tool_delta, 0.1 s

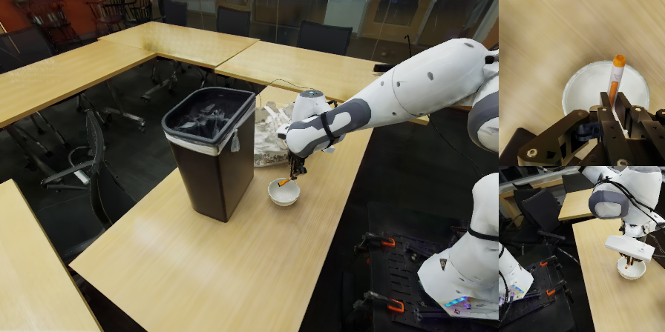R 162 692 650, -3 100 -1, 22 -1 -97, 9. Camera 822, -1 70 71, 100 2 0

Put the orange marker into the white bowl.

R491504501500507499491
